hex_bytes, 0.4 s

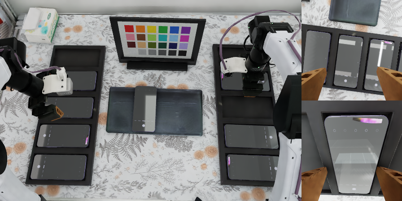R 309 831 459, 0 100 -2, 5 2 100, 87. L -294 758 358, 41 91 4, 12 -1 -99, 88. Camera 863, -2 91 42, 100 2 0

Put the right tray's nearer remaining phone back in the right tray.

84281C67A706805862182800800800800800800192
